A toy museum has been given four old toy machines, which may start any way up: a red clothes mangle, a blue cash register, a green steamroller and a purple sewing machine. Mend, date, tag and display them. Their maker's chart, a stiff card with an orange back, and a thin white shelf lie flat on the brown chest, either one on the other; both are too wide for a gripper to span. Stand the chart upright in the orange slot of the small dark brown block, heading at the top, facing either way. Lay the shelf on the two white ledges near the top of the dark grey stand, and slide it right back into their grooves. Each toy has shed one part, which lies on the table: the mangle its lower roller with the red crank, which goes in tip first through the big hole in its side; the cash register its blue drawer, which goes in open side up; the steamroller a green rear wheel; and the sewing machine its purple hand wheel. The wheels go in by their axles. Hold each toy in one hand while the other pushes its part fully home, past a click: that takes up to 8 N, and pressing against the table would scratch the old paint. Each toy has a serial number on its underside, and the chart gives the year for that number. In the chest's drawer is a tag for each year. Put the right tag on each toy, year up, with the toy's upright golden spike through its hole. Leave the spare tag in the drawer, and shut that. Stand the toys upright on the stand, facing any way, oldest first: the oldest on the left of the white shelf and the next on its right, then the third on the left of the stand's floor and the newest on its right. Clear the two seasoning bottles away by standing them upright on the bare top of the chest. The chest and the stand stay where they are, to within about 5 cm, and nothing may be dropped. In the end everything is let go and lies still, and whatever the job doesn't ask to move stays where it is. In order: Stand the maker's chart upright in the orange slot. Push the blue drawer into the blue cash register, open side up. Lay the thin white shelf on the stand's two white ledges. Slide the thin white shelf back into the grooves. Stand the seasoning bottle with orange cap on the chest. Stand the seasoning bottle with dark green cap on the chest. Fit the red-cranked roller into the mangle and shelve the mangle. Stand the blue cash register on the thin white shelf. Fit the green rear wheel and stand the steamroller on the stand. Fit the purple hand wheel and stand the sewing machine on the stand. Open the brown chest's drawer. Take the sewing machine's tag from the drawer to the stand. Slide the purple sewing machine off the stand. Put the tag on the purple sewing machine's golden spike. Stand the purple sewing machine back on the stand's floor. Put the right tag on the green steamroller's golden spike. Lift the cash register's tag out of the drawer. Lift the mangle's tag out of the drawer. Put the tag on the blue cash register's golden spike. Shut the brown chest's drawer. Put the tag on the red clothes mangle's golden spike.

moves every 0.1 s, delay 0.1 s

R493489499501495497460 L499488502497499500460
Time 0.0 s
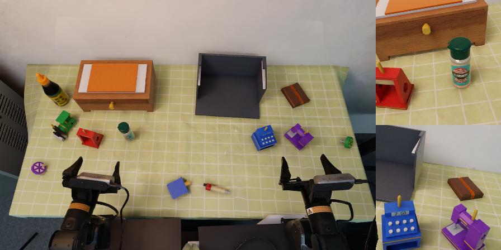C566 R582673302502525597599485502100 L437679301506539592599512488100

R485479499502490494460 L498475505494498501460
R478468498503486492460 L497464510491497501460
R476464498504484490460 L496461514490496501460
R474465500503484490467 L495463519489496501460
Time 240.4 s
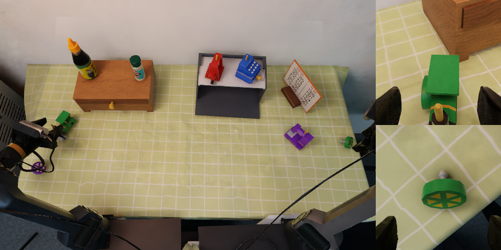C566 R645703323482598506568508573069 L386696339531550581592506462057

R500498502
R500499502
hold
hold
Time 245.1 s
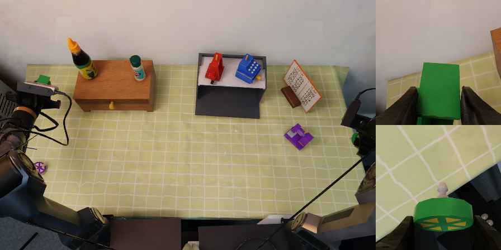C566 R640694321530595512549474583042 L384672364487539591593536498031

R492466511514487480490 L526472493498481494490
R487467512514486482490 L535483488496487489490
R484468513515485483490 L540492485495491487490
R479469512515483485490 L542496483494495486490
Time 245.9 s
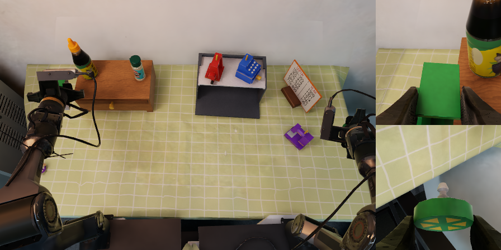C566 R626682326545575549506443582042 L405664358475553581597519518031

R461480510514479494490 L538501474493498487490
R461481513513478495490 L538503474493499487490
R461482517513478495490 L539504475493500487490
R462482521512478495490 L541505480492501487490
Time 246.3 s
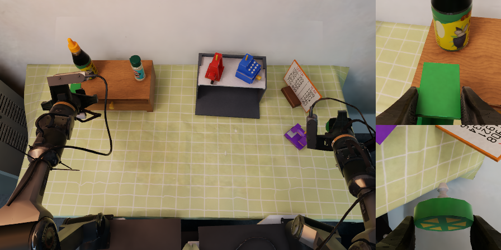C566 R612680328535566567485434573042 L418665350481563575598506519031

R462482524512478496490 L542505484492502487490
R462482525512477495490 L543504493493503487490
R461482525512476495490 L544500500495503487490
R460485522511476495490 L544498506495503487490
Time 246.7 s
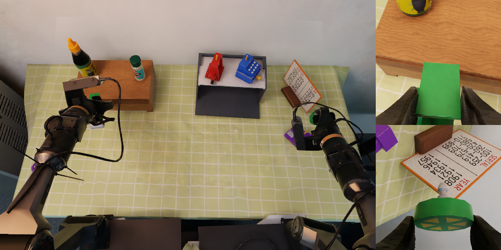C566 R599677335519557580466427560042 L431669345493573568599495516031

R458486520510477496490 L544501507494503487490
R457487516509477497490 L544504506493503488490
R456488513509477497490 L544504505493503489490
R455489509509477498490 L544504503492504489490
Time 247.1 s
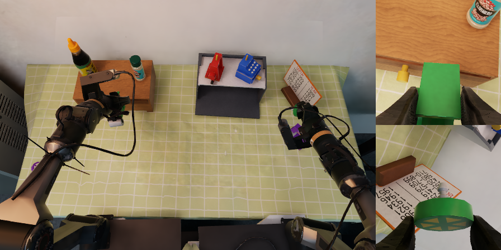C566 R586675341499549587451424542042 L446670347506578562598483513031

R454490506509477499490 L544503501492504490490
R454490502508477500490 L545503499492504490490
R454491499507477501490 L545503497492504491490
R454492495506477501490 L544503495491504491490
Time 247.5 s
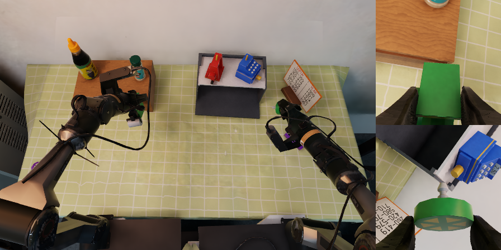C566 R571674342477542588443421523042 L461672347517583553596473510031

R454493492506478503490 L544503494491504491490
R455493489505478503490 L544503492491504491490
R455493486505478504490 L544502490491503491490
R457493483504478504490 L544502488491504492490
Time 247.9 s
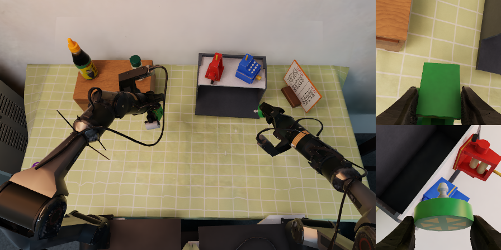C566 R557673339455537581442419505042 L475674345528586543593465509031

R458493481504478504490 L543502487491504492490
R459493478503478505490 L543501486490504492490
R460494476503478505490 L542501484490504493490
R461497476502481505490 L542501482490504493490
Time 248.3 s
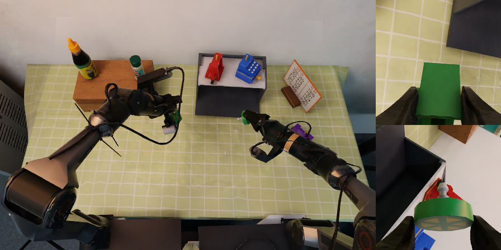C566 R543672332436532569446416489042 L489676341537587533591459508031

R464499478502484504490 L539500481490505494490
R475499485502489503490 L528499486493503495490
R482500493502495502490 L523498487494503496490
R486500499 L520498488495502497490
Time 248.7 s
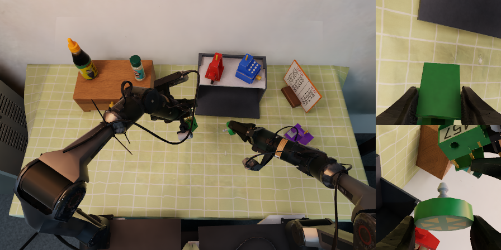C566 R532674325424529558452414480042 L500677336543587522589454508031

R488500501 L520498488495502497490
R491501502 L518498489495502497490
R495500503 L512498492496501498490
R498499503 L510498492497501499490
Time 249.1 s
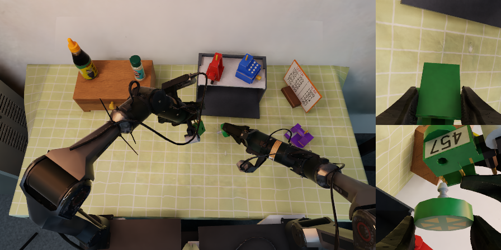C566 R528674324422528557454414479042 L506677333546587517587452508031

R500498504 L509497493497501499490
R500498503 L510497492497501499490
R500498503 L509498493497501498490
R500498503 L509498492497501498490
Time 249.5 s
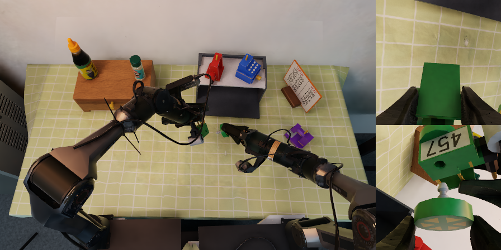C566 R528675324423528557454414479042 L509678331547587514587452508031

R500498503 L509497493498501499490
R500497503 L506497494
R500497503 L504497496
R500497502 L501497497
